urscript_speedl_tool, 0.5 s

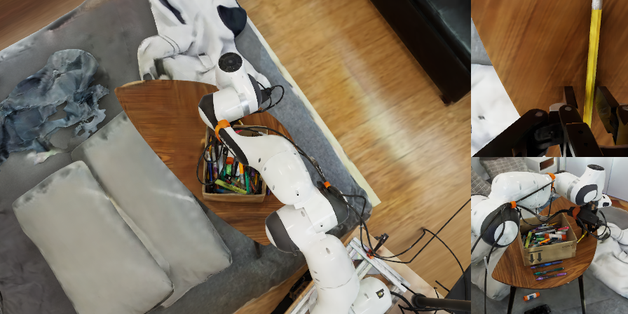R -11 1486 580, 0 100 0, -79 0 -62, 19. Camera 1503, 0 97 26, 100 0 0

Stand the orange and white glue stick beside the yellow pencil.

speedl(in_tool([0.044, 0.035, -0.166, 0.02, -0.05, 0.24]), a=5)
rq_move(200)
